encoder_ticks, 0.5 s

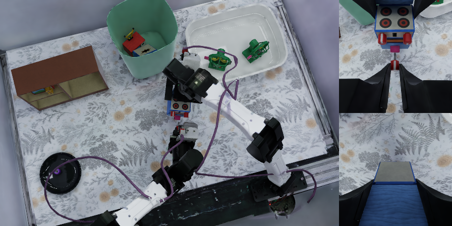R joints 34 122 119 -70 7 54, 381 -43 158, 32 4 -95, -33 -93 -15, 72. L joints -65 88 50 6 -44 -13, 271 -5 156, 89 -26 -37, -33 -93 -15, 14. Camera 57 88 1387, 22 -6 -97, -27 -96 0
2433,3438,3407,1247,2131,2657,72,1312,3044,2619,2120,1551,1896,14

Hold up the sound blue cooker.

2434,3437,3404,1248,2131,2659,31,1324,3069,2656,2129,1565,1913,0
